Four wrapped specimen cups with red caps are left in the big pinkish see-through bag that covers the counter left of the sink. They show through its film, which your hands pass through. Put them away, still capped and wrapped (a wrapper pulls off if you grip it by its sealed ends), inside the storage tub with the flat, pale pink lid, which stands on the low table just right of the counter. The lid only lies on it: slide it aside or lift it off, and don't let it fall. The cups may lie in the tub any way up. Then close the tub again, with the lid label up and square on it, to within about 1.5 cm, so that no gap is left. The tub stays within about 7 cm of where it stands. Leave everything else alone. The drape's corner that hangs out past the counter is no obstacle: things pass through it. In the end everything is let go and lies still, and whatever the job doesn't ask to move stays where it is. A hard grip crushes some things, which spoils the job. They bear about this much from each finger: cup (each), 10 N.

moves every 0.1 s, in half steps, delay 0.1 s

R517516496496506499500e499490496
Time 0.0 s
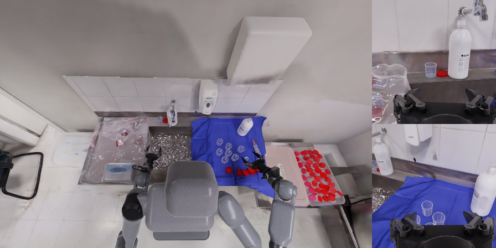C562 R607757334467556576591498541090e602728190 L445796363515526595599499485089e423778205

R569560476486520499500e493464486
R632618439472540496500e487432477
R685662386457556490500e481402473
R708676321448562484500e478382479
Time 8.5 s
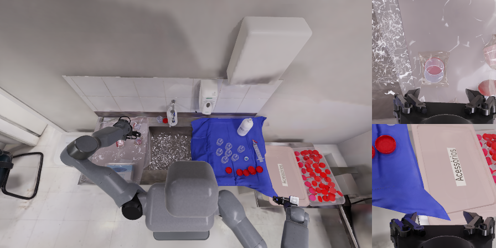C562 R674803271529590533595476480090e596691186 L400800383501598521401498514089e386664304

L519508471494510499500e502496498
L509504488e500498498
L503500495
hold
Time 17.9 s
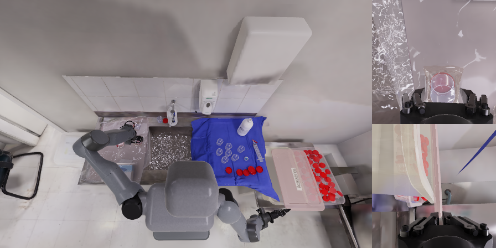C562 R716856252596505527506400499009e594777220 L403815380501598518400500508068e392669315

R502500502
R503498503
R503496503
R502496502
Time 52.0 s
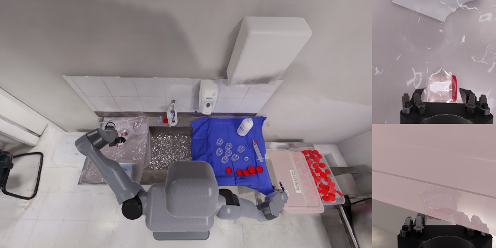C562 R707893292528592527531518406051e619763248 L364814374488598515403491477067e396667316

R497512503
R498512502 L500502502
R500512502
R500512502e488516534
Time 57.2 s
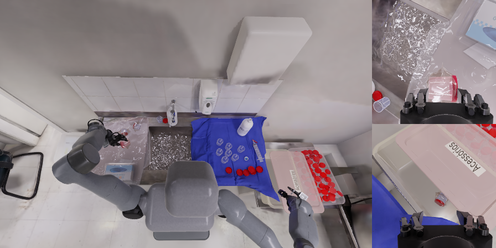C562 R686811276527592530579497439066e613687202 L394766355521596517415526454053e409634283

R498458479491492494500 L517476487e529484488
R500484490e494476507 L503492495
Re500486508
hold
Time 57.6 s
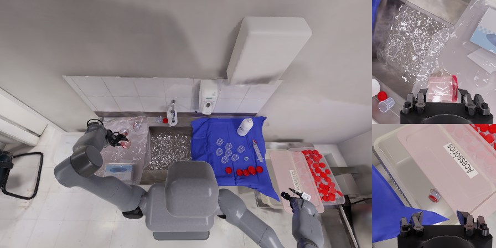C562 R685805273528592527582491444066e610678204 L396763354522596517416527453053e413632280

R497498503
R497498503
hold
hold
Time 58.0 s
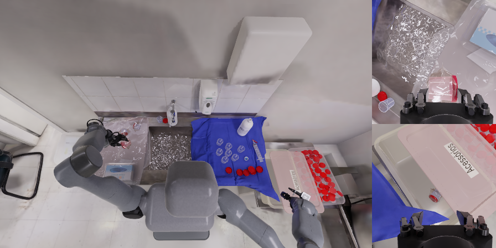C562 R685805273528592527582491444066e610677204 L396762353522596517416527452053e413632280

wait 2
L513504505500502498500e497502503
L545516518504502493500e497506516
L595534535504504482500e496514538
L641554538502506474500e495524560
L678564538501506467500e496532575
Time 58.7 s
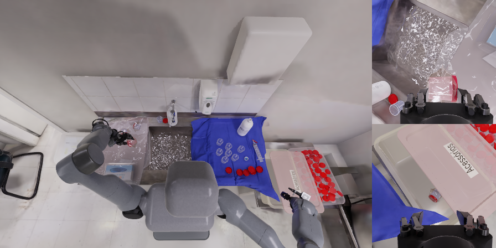C562 R685804273528592527582491444066e610677204 L409766359530593519418536455053e413633285

L709568526500504461500e497540585
L731566513497500456500e496552591
L742562490490494453500e495562595
L743554468484490451500e495574595
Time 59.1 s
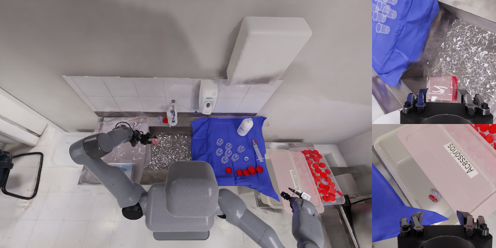C562 R685804273528592527582491444066e610677204 L452779365555581521432558454053e412642302

L735544450480486452500e496582593
L720532434475482456500e495590587
L697520423470480460500e495594579
L672508417467480464500e495594569
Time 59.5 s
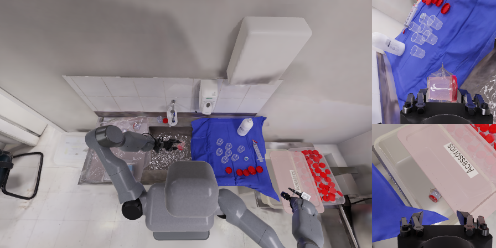C562 R685804273528592527582491444066e610677204 L498787357576562520461568438053e412658319

L645500418468480470500e498592557
L618496420466480476500e498588547
L597492425467484480500e496580536
L573492438472488486500e496566528
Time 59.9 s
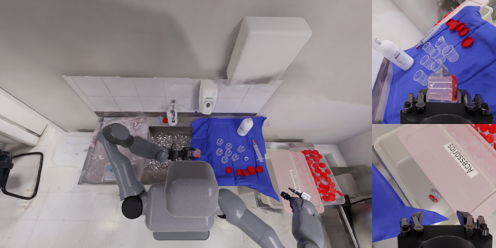C562 R685804273528592527582491444066e610677204 L526787342584551520485557419053e411676330

L549492454479490491500e498550518
L527494471489494495500e498530510
L513496487e497514503
hold
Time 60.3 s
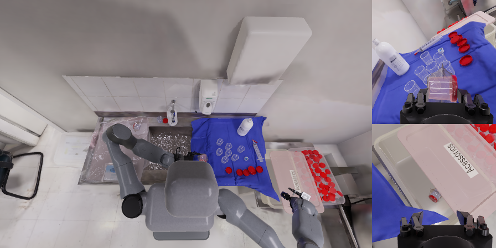C562 R685804273528592527582491444066e610677204 L535786333585549519492547412053e411685334

hold
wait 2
R497500512502496500500e502502500
R488500544507484497500e507506504
R469500592512470494500e514512509
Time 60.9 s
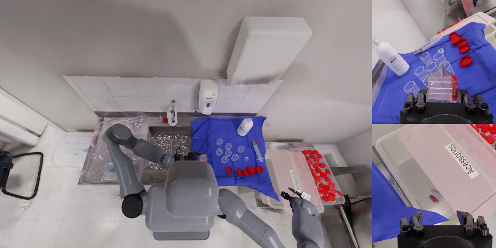C562 R685804275528592528584491446066e611677204 L535786333585549519493547412053e411685334

R440500638518456494500e522518513
R408494674524440493500e527524518
R369484692528428494500e530528521
R329474698530420494500e533530526
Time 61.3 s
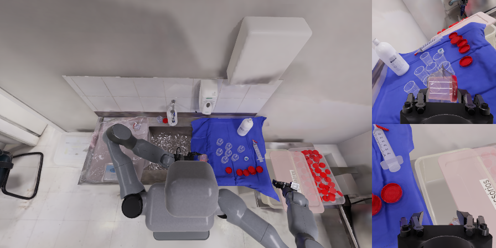C562 R671802303520585550597491477066e614680207 L535786333585549519493547412053e411685334

R288462688534412495500e534532530
R250450664536406496500e534534532
R229444624536402496500e533534534
R218438579535398498500e533534536
